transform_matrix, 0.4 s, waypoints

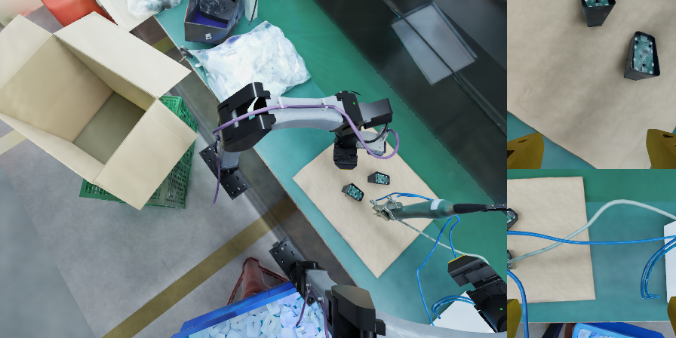R 279 -378 318, 47 -1 -88, 0 -100 1, 93. L 334 -7 134, 15 -42 -89, -75 -64 18, 64. Camera -19 10 857, 12 16 -98, 80 -59 0
right matrix: 0.882 -0.002 0.471 0.279 0.003 -1.000 -0.008 -0.378 0.471 0.009 -0.882 0.318; gripper: 0.093
left matrix: 0.645 -0.749 0.151 0.334 -0.643 -0.639 -0.422 -0.007 0.412 0.175 -0.894 0.134; gripper: 0.064

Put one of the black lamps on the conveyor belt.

left matrix: 0.500 -0.865 0.042 0.306 -0.728 -0.447 -0.519 -0.073 0.468 0.229 -0.853 0.098; gripper: 0.063
